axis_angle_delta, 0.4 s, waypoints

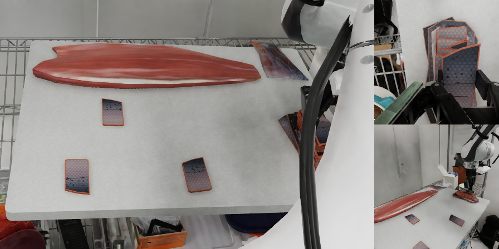R 609 -278 103, -4 -1 -100, 3 100 -1, 45. Camera -126 180 744, 74 -18 -64, -13 -98 13

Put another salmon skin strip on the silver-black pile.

position: 1.3 -0.7 -1.1; rotation: 0.08 -0.99 0.08 2.2; gripper: 0.5
